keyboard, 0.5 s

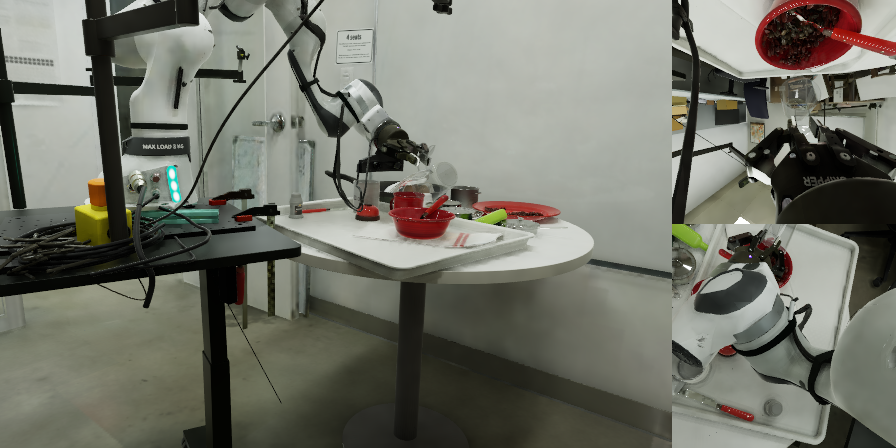R 209 101 1181, 41 30 -86, 90 -1 43, 26. Camera 295, 0 22 98, 100 -2 0

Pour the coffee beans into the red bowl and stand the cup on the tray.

> x25
